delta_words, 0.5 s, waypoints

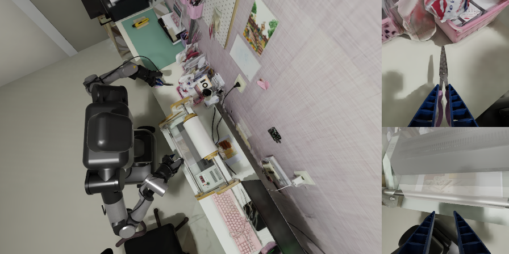R -101 1223 107, 31 76 57, 58 33 -74, 33. L -233 1355 688, 67 74 -5, -8 0 -100, 16. Camera 1426, 0 97 24, 100 0 0

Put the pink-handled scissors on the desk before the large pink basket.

R right 0 close 1 L right 43 down 44 near 80 cw 6 tipleft 2 close 16
